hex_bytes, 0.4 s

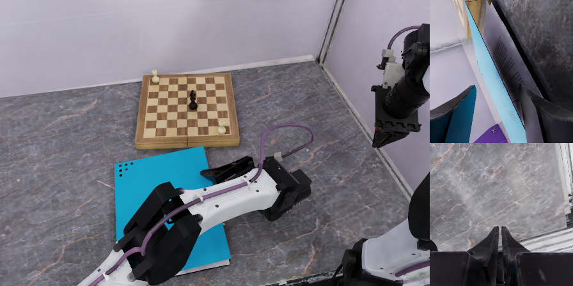R 353 532 447, 6 95 32, 99 0 -16, 5. L -4 668 427, -54 44 72, 27 90 -35, 50. Camera 717, 1 77 63, 100 -1 0

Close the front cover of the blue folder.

800800800800800800F158EE83679580392D8B0710
